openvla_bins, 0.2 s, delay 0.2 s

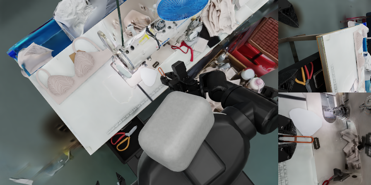R 130 -86 1058, -39 -33 86, 82 -54 16, 18. L -157 404 994, -34 -69 63, 92 -39 7, 91. Camera 1075, 0 -17 -99

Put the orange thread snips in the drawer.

114 147 125 129 115 85 10 128 128 128 128 128 128 249
